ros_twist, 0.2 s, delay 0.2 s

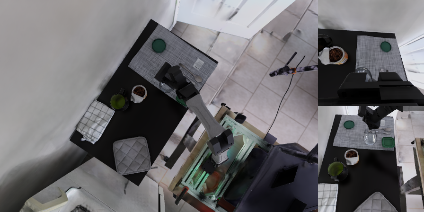R 476 -207 142, 60 -16 -79, -4 -98 17, 4. Camera 414 -2 1190, 3 -5 -100, -82 -58 0

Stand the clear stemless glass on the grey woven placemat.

twist: {linear: {x: 0.011, y: -0.040, z: -0.017}, angular: {x: 0.00, y: -0.02, z: -0.01}}
gripper: {position: 0.000}
